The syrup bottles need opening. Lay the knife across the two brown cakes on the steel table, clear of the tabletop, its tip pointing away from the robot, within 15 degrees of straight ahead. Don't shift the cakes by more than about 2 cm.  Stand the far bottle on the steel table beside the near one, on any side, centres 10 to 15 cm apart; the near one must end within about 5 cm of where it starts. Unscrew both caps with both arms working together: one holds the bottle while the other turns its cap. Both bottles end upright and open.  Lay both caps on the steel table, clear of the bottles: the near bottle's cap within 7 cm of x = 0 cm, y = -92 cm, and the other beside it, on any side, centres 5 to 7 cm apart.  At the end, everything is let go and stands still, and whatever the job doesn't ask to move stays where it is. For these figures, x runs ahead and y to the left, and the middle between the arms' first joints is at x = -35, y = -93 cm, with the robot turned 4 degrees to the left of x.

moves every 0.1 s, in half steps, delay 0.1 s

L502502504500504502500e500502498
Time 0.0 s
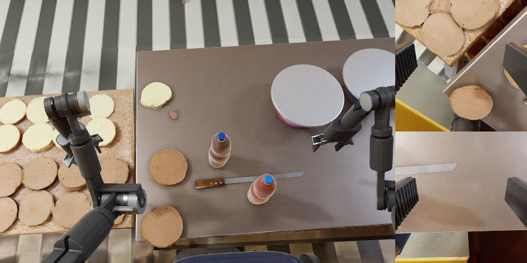C566 R612774356499600496600501502075e640740304 L401762344499600493571506570074e426737302

L509506521504516504500e502504496
L520512535506532508500e504510492
L537520548505546512500e507514488
L557528557507558512500e507520484
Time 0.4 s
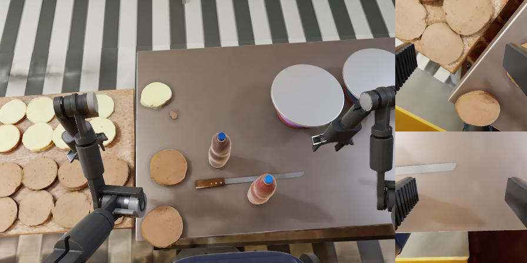C566 R612774356499600496600501502075e640740304 L403763349493600497582507557074e426739301

L579538560507570512500e509524478
L603546558507578514500e513526475
L630556547505584512500e516528473
L657566531503590510500e518528469
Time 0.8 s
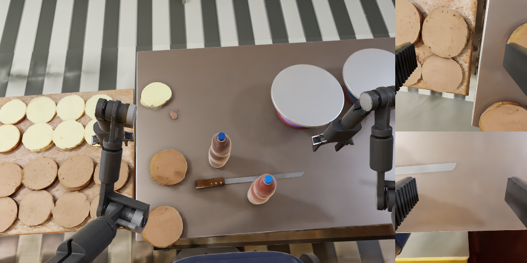C566 R612774356499600496600501502075e640740304 L423772362486599509599514505074e428744297

L674574508502592508500e520528467
L687580482500594506500e522528465
L695582457500592504500e522526463
L690580428498586500500e522524463
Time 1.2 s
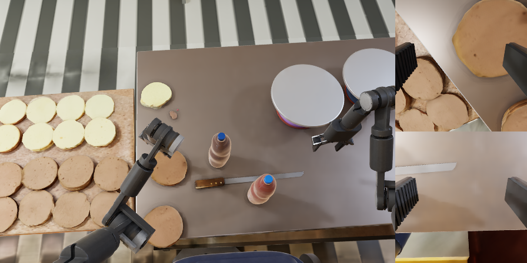C566 R612774356499600496600501502075e640740304 L461788362492598519577519439074e432749290

L679576410496580498500e522522465
L660568401496572498500e522518467
L636558399498562498500e520516471
L607546408498550496500e515512475
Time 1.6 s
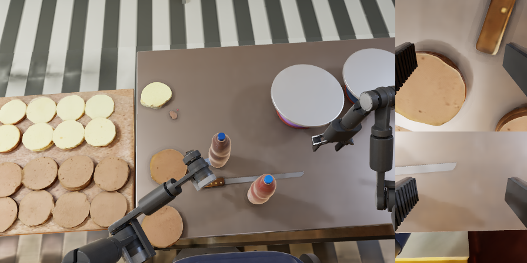C566 R612774356499600496600501502075e640740304 L498803343505598518530516406074e436754283

L576534426496536496500e513508481
L542518458498520498500e509504490
L517506487500506500500e506500498
L506500500
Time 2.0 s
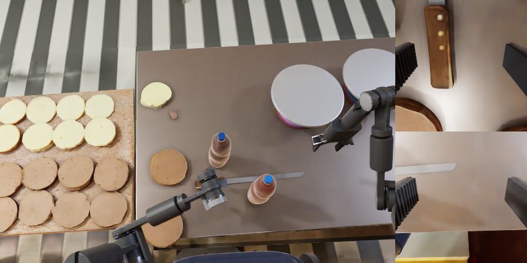C566 R612774356499600496600501502075e640740304 L512809329511598514508513401074e438756279

L502498504
L502498506
L502500506
L502500506
L500498504
hold
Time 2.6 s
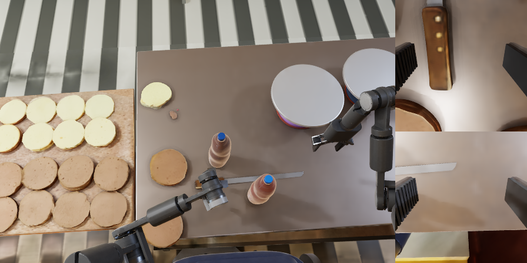C566 R612774356499600496600501502075e640740304 L512810329511598514508513401074e439756279

hold
L496508508500500502477
L491518516500498506477
L491520518500496508485
L491516516500498506500
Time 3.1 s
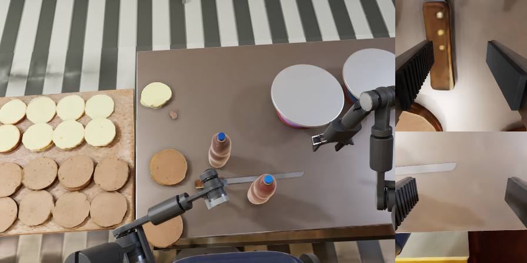C566 R612774356499600496600501502075e640740304 L511812331508599514508513401048e439755280

L491516516500498506500
L489520517500498506500e512496499
L491520518500498506500e512496499
L493520516500496506500
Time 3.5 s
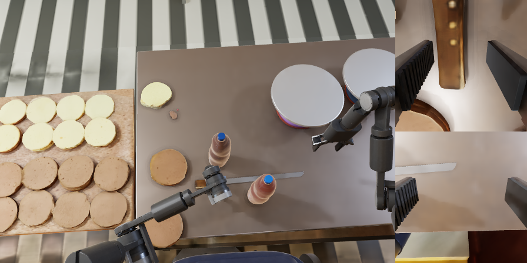C566 R612774356499600496600501502075e640740304 L509816335503599514509514401049e441754281

L491518518500496506500
L489518517500498506500
L493512512
L496516506
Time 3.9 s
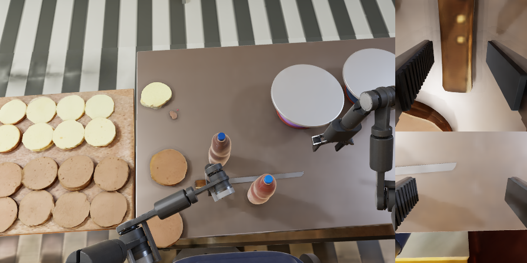C566 R612774356499600496600501502075e640740304 L507820337499599513511513401049e442753282

L498524506
L496528506
L496524506
L498514502500498502460
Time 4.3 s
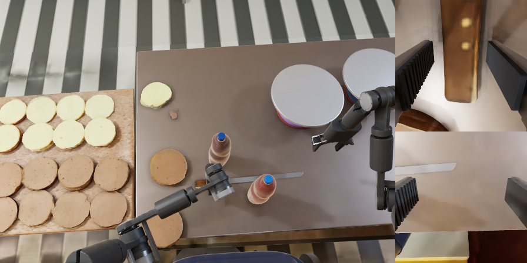C566 R612774356499600496600501502075e640740304 L508824339499599514511514402049e442752282

L498504500500498502460
L498500500500500500463
L500500500500500500464
L500500500500500500464
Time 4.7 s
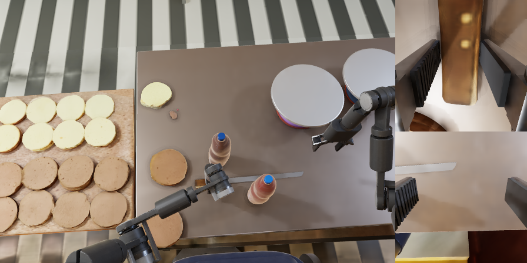C566 R612774356499600496600501502075e640740304 L507826340498599514511514402037e442752282

L498476498498496498490
L496454496498492498490
L498428496498488496490
L498408494498486494490
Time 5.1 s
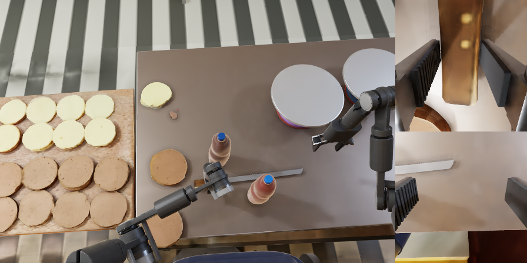C566 R612774356499600496600501502075e640740304 L506820338498599512516512402037e443752283

L498396494498484492490
L496392492498482492490
L497390490498482492490
L495390490498482494490
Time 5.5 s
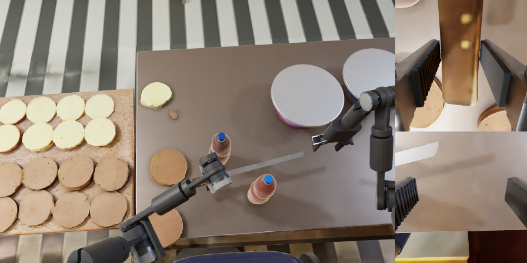C566 R612774356499600496600501502075e640740304 L504798336501600510529509405037e445749285

L494392494500480494490
L492392496504480494490
L492398494506474496490
L492402494508468496490e495446556
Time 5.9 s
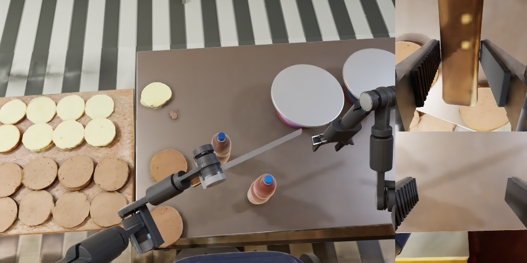C566 R612774356499600496600501502075e640740304 L502776333503600509547507412037e445741295

L490402493510468499490
L488402493510468501490
L492404492508468498490
L490402491510468499490
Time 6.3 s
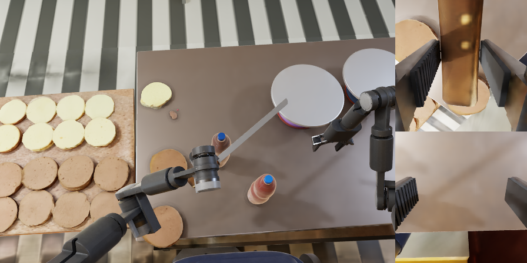C566 R612774356499600496600501502075e640740304 L500756330500599515569510428037e445729306

L488406493510468499490
L490410493510470499490
L492428496508478498490e490412541
L492444498506484500490e490428530
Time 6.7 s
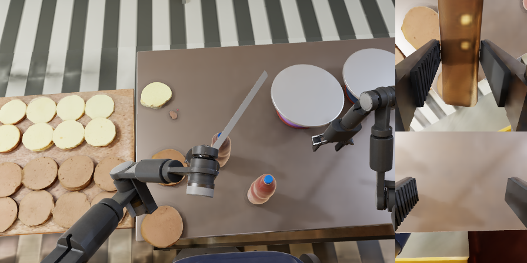C566 R612774356499600496600501502075e640740304 L498736327497598520585513449037e444711317

L494470502504490500490
L500490504
hold
hold
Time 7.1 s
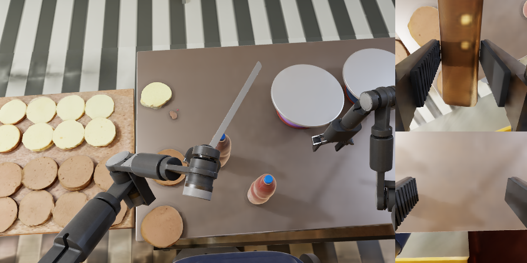C566 R612774356499600496600501502075e640740304 L497732327496598521587514453037e443705319

L498510502498498500490e496508498
L491538510496492498490e484536491
L481580515492482496490e471574480
L467620512488474495490e458606464
L452652503486472499490e447628445
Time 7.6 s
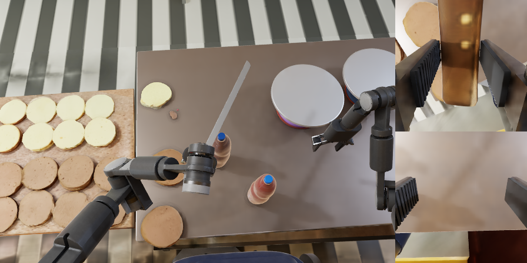C566 R612774356499600496600501502075e640740304 L495743330497598519592510461037e439715316

L437678488484470503490e442638423
L424690468484468507490e437640404
L415692445485470509490e436630388
L410682429487476513490e437616378
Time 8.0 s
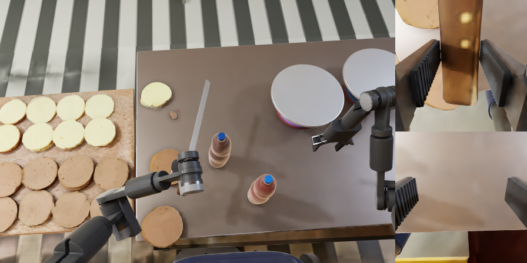C566 R612774356499600496600501502075e640740304 L482779328492599509598510483037e427741300

L410662417489482515490e445596379
L421632415491486514490e452572391
L438596428493492512490e463550414
L462556454496496508490e479526447
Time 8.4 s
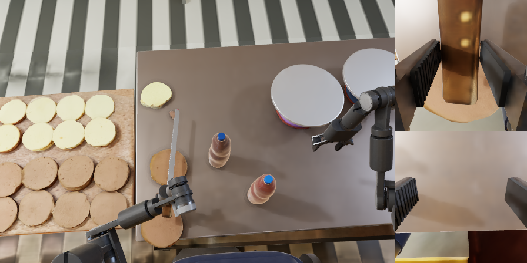C566 R612774356499600496600501502075e640740304 L464809314481598502598519495037e417759278

L485522479e493510480
L496504494
hold
hold
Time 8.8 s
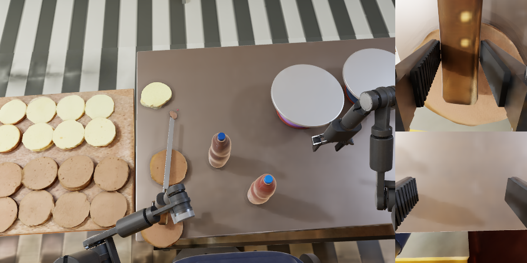C566 R612774356499600496600501502075e640740304 L461814309479598500598521496037e415762272

hold
L500512500
L500522500
L498526498e516516465
L498526498e525518455
L505518490498498500517
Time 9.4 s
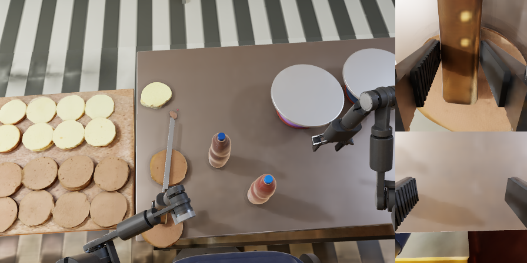C566 R612774356499600496600501502075e640740304 L461819310479598501598521495037e415764269

L502506494498500500517
L502500500500500500515
L500500500500500500506
hold
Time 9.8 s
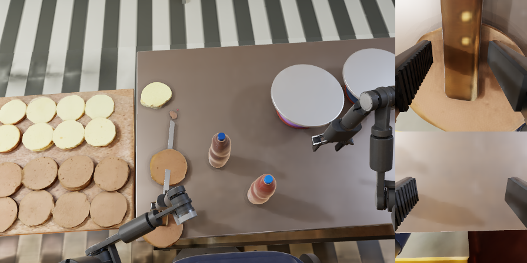C566 R612774356499600496600501502075e640740304 L461819309479598500598521496051e417765266

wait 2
L502484500
L504470500
L507460514500500498524e534498500
L506456528500498498524e540494508
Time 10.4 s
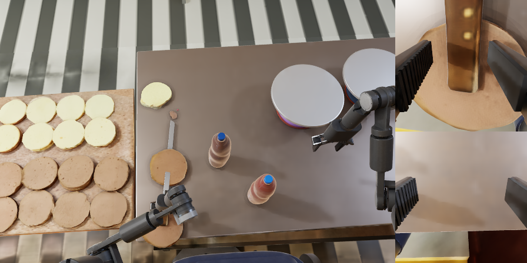C566 R612774356499600496600501502075e640740304 L461816309478598500597522495054e419764267

L511466523493486488517
L507474520489478481505
L503478520487474479500
L505478520485474477500
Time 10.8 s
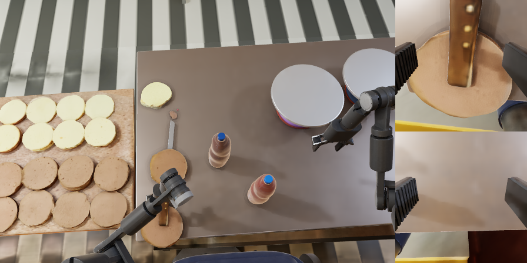C566 R612774356499600496600501502075e640740304 L462809314488599492599513505073e424763269

L503478522485472477500
L503478522485472477500e489488523
L503478522485472477500e478488527
L495478526487474479500
